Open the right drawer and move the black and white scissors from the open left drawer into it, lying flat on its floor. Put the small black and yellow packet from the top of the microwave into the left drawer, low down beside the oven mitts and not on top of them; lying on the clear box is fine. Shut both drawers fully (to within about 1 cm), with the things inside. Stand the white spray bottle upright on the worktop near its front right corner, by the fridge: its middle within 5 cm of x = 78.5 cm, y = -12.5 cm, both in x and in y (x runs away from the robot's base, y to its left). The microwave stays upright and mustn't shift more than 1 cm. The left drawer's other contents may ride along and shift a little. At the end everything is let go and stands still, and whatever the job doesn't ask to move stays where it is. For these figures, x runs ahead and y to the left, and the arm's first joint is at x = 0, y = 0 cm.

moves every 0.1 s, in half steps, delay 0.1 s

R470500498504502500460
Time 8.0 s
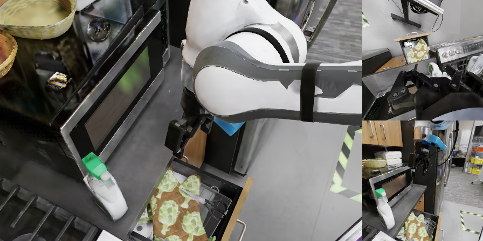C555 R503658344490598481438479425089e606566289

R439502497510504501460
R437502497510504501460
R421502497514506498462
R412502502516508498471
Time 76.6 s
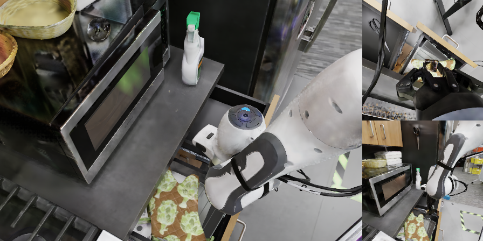C555 R521734353491600500507501400043e573575311

R508584499498494500490
R504594502498494500490
R496578504
R491578507
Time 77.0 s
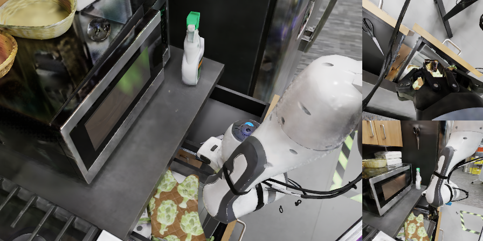C555 R525744351492600500510500400043e567581319

R487572508
R485568508
R487562508
R487554508
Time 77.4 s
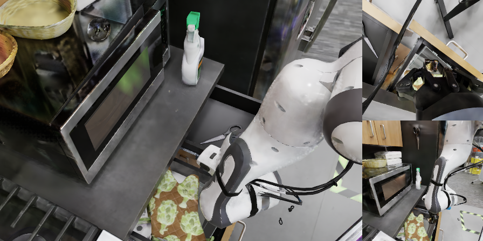C555 R525754351493600499510500401043e562588326

R487544508
R487536508
R487530508
R487528508
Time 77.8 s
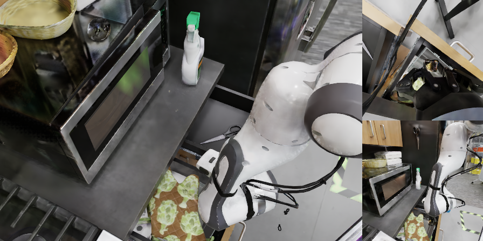C555 R525759351493600499510500401043e559594331

R489528505
R489528505
R489522505
R489516505
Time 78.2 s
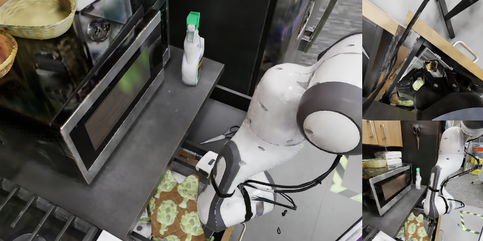C555 R525762351493600499510500400043e558596333

R489510507
R489508507
R491506507
R493506505
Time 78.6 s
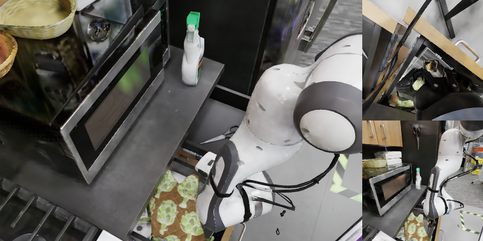C555 R524763351493600499510500401043e557597335

R496506502
R498504500
hold
hold
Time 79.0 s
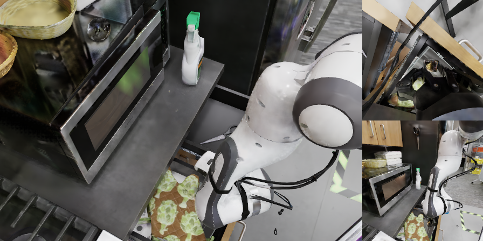C555 R524764352492600498511499401043e558598336

hold
hold
hold
hold
R500498500502500500514
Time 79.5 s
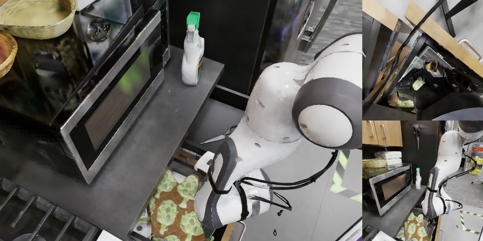C555 R523764352492600498511499401043e558599336

R500498500502500500513
R502498500500500500513
R502498498500500500507
hold
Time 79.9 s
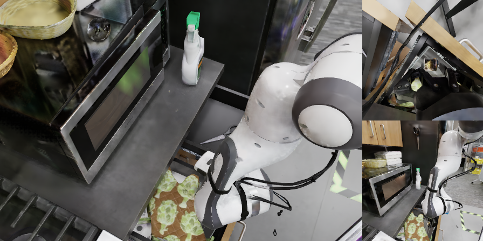C555 R523764352491600499511500401056e558598336

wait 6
R502462500491506495500
R500424498483512492500
R507388491473522489500
R510360483466530488500
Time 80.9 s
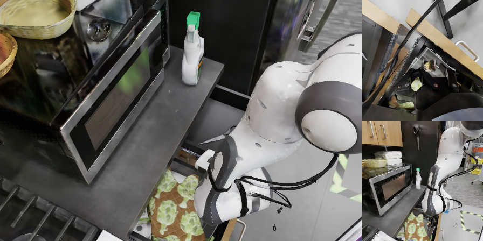C555 R525761352494600495509495401056e559595332

R530376460465538492500
R556404443465542492500
R556442449473532493500
R566474444475532495500
